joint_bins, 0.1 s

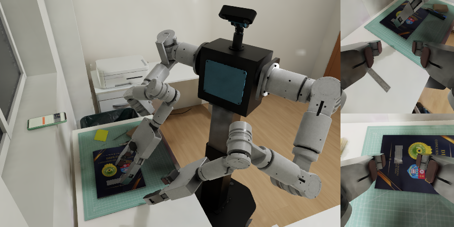R joints 159 -97 27 83 -157 120 88, 579 -205 48, 52 -28 -81, -49 -87 -2, 101. L joints -137 -83 128 -94 -61 88 27, 582 29 117, 9 -67 -74, -99 -11 -2, 102. Torso joints 270. Base. Head 0 46. Camera 1054 516 957, -62 -54 -56, -66 75 0

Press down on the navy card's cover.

128 128 128 128 128 128 128 254 128 128 128 128 128 128 128 255 128 128 128 128 128 128
